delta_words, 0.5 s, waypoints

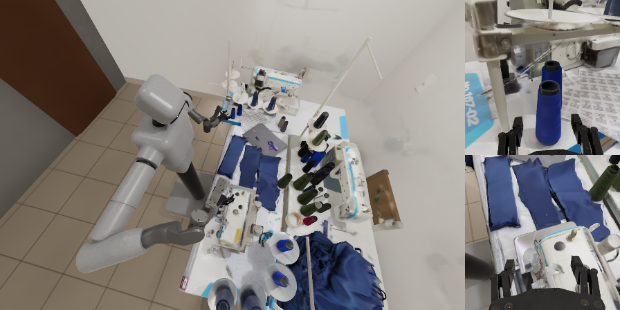R -33 773 251, 35 68 65, 88 0 -47, 72. L -29 1026 1040, 68 14 72, 73 0 -69, 62. Camera 1129, 0 86 52, 100 0 0

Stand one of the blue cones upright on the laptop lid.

R right 0 open 1 L right 37 down 13 away 31 tipaway 0 open 1
